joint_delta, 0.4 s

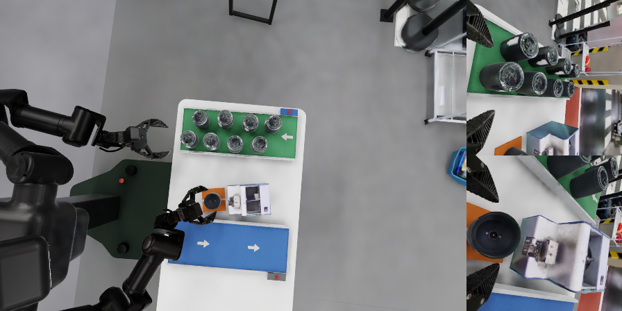R joints -37 -7 62 -94 -67 43 -55, 464 154 71, 64 32 -70, 45 -90 -1, 94. L joints 70 24 35 -153 52 25 22, 276 384 161, 81 17 -57, 21 -98 0, 94. Camera 542 259 1283, -2 8 -100, 99 11 -1

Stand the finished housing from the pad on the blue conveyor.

R491504506521499496508440
